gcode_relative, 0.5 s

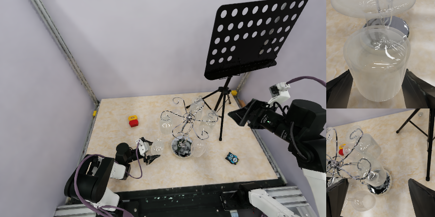R 251 -245 402, 91 27 -32, 12 -90 -41, 86. L 261 103 98, 30 -95 -9, -95 -29 -10, 69. Camera -60 75 845, 64 -3 -77, -7 -100 -2

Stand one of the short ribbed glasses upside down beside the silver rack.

T2 G91 G1 X44.5 Y15.3 Z-22.7 A-1.0 B4.0 C-0.3 S51.2
